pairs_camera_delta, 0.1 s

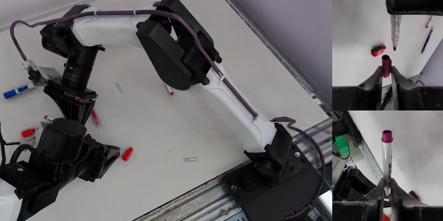R -209 39 715, -34 92 18, 28 -8 96, 9. L -122 94 695, 22 -16 96, 35 -91 -23, 13. Camera 718, 0 -50 -86

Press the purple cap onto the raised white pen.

R: position x=+1 y=+2 z=+3 rotation rx=-0.2 ry=+0.2 rz=-0.2 grip=-9 | L: position x=+2 y=-6 z=-4 rotation rx=+1.0 ry=+0.5 rz=-0.3 grip=-13
